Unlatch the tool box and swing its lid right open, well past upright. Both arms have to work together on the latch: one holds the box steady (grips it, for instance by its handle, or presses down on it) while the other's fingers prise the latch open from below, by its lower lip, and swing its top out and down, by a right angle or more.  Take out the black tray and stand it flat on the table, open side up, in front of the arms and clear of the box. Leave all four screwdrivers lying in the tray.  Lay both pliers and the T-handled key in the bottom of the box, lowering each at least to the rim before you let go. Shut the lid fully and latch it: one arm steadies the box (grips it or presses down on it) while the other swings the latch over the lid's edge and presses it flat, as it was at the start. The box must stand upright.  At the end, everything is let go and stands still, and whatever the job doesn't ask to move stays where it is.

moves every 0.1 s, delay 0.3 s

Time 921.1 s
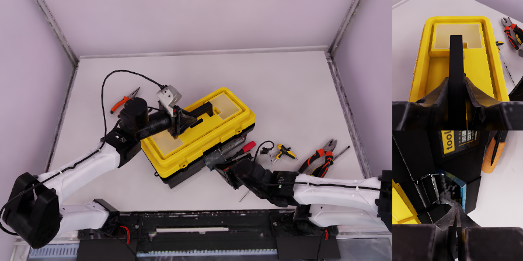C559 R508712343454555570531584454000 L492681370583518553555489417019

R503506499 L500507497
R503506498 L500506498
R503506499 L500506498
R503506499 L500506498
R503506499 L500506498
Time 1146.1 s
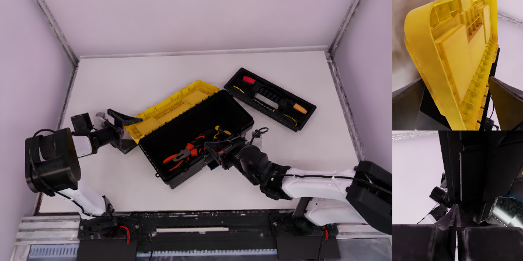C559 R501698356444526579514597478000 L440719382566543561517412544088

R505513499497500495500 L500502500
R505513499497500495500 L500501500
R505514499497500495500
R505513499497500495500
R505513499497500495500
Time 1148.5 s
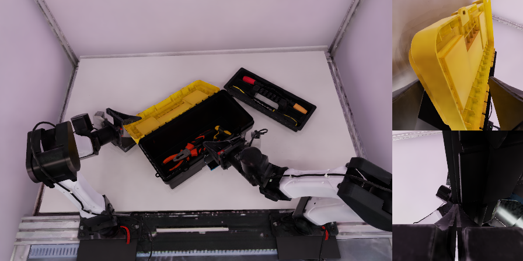C559 R500698357443522579510598481000 L438720386567536565513409538088

R506528495495499491500 L489473516515502498500
R506528496495499491500 L489472517515502498500
R506528496495499491500 L488468519516503498500
R506528495495499491500 L488464520518504499500
R506528495495499491500 L488462520519506500500
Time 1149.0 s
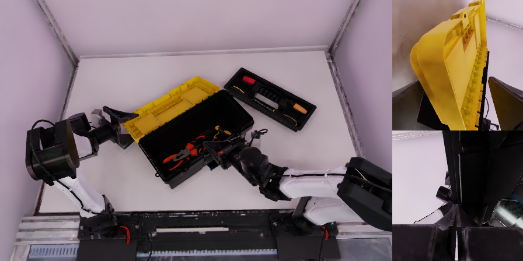C559 R500698357443522579510598481000 L437718387567531568510406533088

R506528495495499491500 L489461518519506500500
R506528496495499491500 L490461515519507501500
R506528496495499491500 L491461513519508501500
R505527496495499491500 L492458511522511505500
R506527495494499491500 L493456509525514509500
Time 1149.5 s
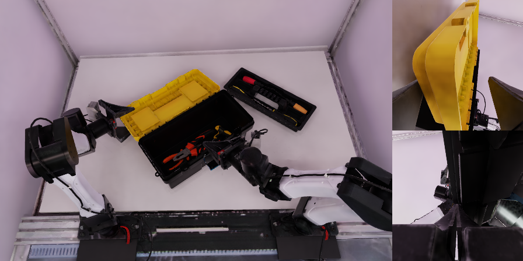C559 R500698357443521579510598481000 L434711392570521568509403521089

R506527495494499491500 L495454506527515513500
R506527495494499491500 L495454503528515515500
R505527496495499491500 L497452498528515517500
R505527496495499491500 L498449495529516518500
R506527495494499491500 L500448492529516518500
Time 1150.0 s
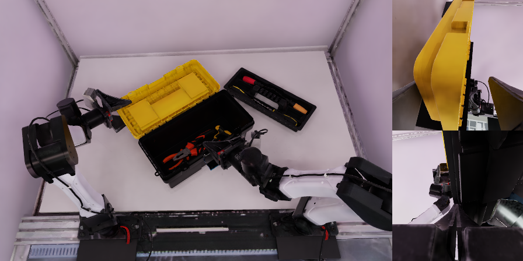C559 R500698357443521579510598481000 L434703395577515563517402503089

R506528495494499491500 L502451489527517518500
R506528495494499491500 L506454484526516517500
R506527495494499491500 L508456480526516516500
R506527495494499491500 L512456475526517515500
R506528495494499491500 L514455473527517514500
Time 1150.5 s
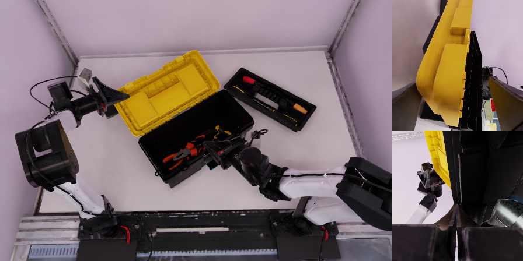C559 R500698357443521579510598481000 L433690396582517555537411474089

R506527495494499491500 L517455470527516514500
R506527495495499491500 L519456468528515513500
R506527495494499491500 L522458466528514513500
R506527495494499491500 L524461465527513513500
R506513495494499491500 L523467467525511515500
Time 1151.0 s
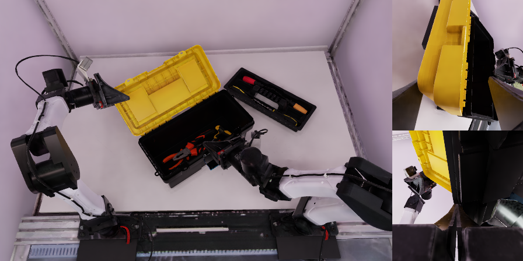C559 R500698357443521579510598481000 L435682390585522548548430448089

R506499494495499491500 L521473469523509517500
R512491486495499491500 L519479471521507519500
R516486479496499493500 L517484472520505519500
R520488472497499496500 L515489474519504519500
R522490467 L513493475518503518500
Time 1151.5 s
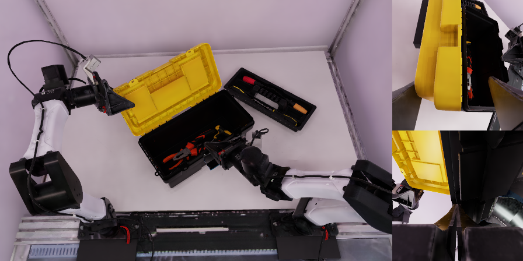C559 R502698355444527579515596478000 L442672381585528546553459426089

R519494473 L509496480514502514500
R522508474498503498500 L509497481515502513500
R523517476496504496500 L509499482517501513500
R518514483497504498500 L507499485514501511500
R516519488495505498500 L508498484516501512500
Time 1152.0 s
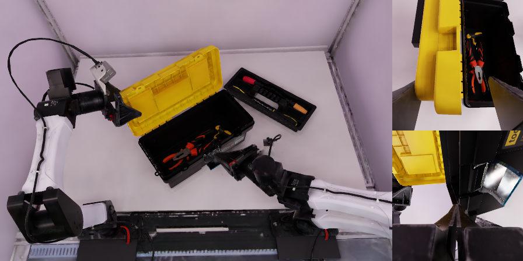C559 R510696343442531576519595476000 L448669374580535549556488418089

R514525494493506497500 L508498485517500513500
R510532494492504496500 L509501484520500515500
R507533495491503496500 L510500482523501516500
R503528500492503498500 L508500484524501517500
R498525501492503499500 L507501487524500517500
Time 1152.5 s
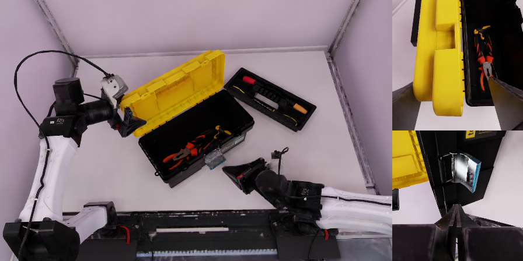C559 R516707336446542573527591469000 L452670368575537555554512417089

R494523502493502501500 L506502489524499518500
R490518503493501504500 L504503490525499518500
R488503505496501508500 L504504490525498519500
R485489505499501511500 L504506489525497520500
R483479504502500513500 L504507489525497520500
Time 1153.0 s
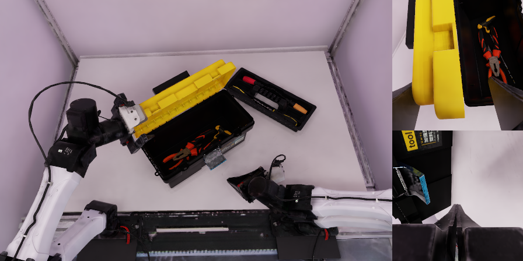C559 R520725335456558569541581458000 L459673358572537559543543421089

R483477505503500513500 L502508491525495520500
R486479504502500511500 L494503501519493515500
R487481504502500510500 L493499505518493512500
R488482504502500509500 L492495507516494510500
R489482504502500509500 L494498503515497510500
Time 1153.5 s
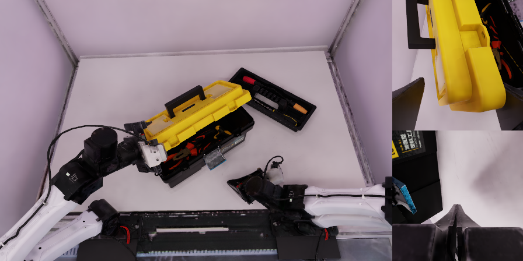C559 R519727335456560567540580455000 L467680348570539560521569431089

R489482504502500509500 L496496502512498507500
R489482504502501509500 L495494503511498505500
R489483504502501509500 L496493503510498504500
R489483505502501508500 L497494502510499504500
R489483505502501508500 L498495501510500504500
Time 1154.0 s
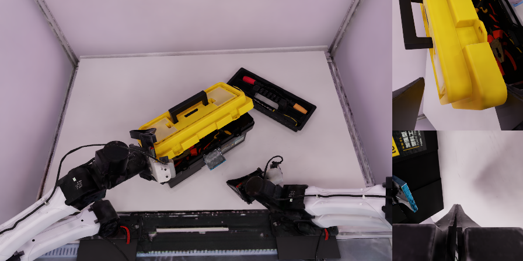C559 R519727335455559567539580455000 L466684347565541564512578438089

R489483505502501508500 L498495501509500503500
R489483504502501508500 L498494501509500503500
R489483505502501508500 L499492503508499502500
R489483505502501508500 L498489504507498500500
R490483505503501508500 L497488506506497499500
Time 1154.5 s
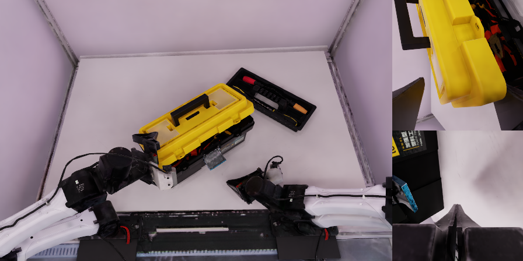C559 R519727335455560567539580455000 L467687345565542564503582442089

R489483504503500508500 L497488506505497498500
R489483505503501508500 L497488506505497498500
R489483505503501508500 L497488506505497498500
R489483505503501508500 L497488506505497498500
R490483505503501508500 L497488506505497498500
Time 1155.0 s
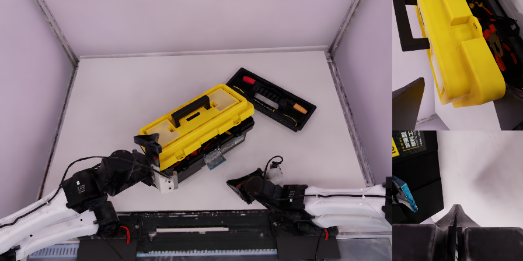C559 R519727335456560567540580455000 L467687344564543564501583444089

R490482505503501508500 L497488506505497498500
R490483505502501508500 L497488506505497497500
R491484505502501507500 L498489505504497497500
R491484505502501507500 L499490504503498497500
R491484504502500507500 L500493503502499498500
R491484504502500507500 L501494502
R491484504502500507500 L501494502
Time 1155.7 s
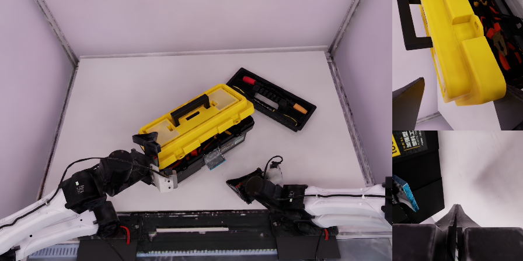C559 R519727335455559567539580455000 L466686345563540566502584447089

R491485504502500507500 L501494501
R491485504502500507500 L501494502
R491486503502500506500 L501494502
R492488502502500505500 L501494502
R493489502502500505500 L501494502
